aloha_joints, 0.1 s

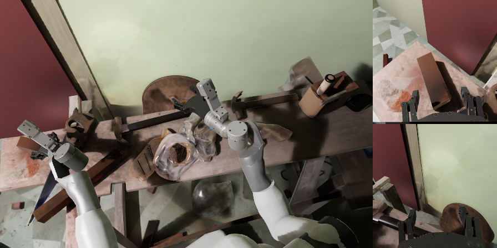R joints 11 10 4 -116 8 52 8, 574 -245 192, 96 11 -25, 12 -99 1, 72. L joints -53 -2 9 -47 -30 37 44, 739 253 79, 75 35 -56, 43 -90 0, 72. Camera 120 43 989, 39 -26 -88, -55 -83 0
[-0.931, -0.031, 0.159, -0.826, -0.526, 0.646, 0.764, 1.00, 0.184, 0.166, 0.068, -2.020, 0.135, 0.906, 0.145, 1.00]

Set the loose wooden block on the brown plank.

[-0.933, -0.030, 0.158, -0.818, -0.526, 0.642, 0.761, 1.00, 0.184, 0.166, 0.068, -2.020, 0.135, 0.906, 0.145, 1.00]
